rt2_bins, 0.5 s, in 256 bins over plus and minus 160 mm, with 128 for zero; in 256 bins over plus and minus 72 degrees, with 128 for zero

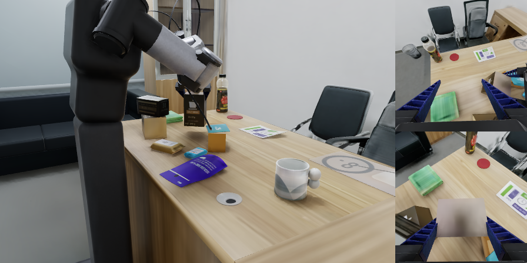R 409 154 170, 41 49 -77, 77 -64 0, 91. L 438 325 305, 77 -20 -61, -25 -97 0, 103. Camera -227 -1045 427, 45 84 -29, 88 -48 0

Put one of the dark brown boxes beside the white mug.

0 135 79 187 127 130 120 76 128 128 128 128 128 128 0
